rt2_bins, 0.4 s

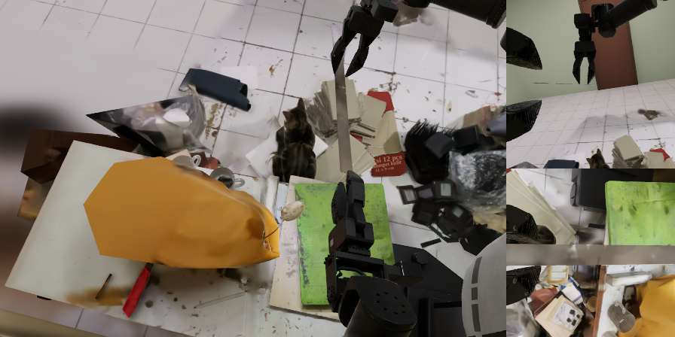R 364 -554 242, 17 49 -86, 98 2 20, 30. L 339 -201 329, 9 -96 -27, 19 29 -94, 40. Camera 481 103 1050, 7 -38 -92, -98 -19 0

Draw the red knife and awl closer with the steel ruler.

0 128 128 128 128 128 128 255 127 105 122 127 127 126 205
